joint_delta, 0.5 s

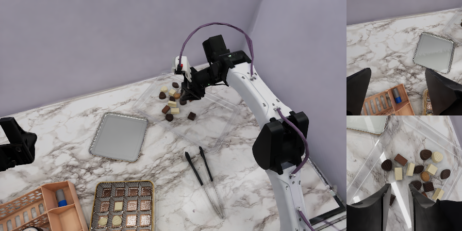R joints 1 143 139 -58 -45 -61, 566 -202 132, 33 72 -62, 93 -34 10, 26. L joints -6 84 88 -29 5 2, 434 251 336, 89 -18 -42, -19 -98 1, 87. Camera 122 -9 765, 50 -18 -85, -33 -94 0

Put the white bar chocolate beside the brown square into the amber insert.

R478594544467461461499
